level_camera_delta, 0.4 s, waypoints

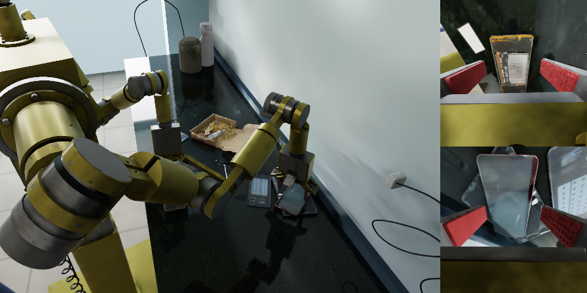R 241 755 728, 11 98 18, -83 -1 56, 83. L -169 762 796, 3 98 -21, 98 1 21, 83. Camera 794, 0 61 79, 100 0 0

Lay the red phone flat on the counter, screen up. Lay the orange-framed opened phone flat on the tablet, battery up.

R505516499498500499500 L501512497500500500500
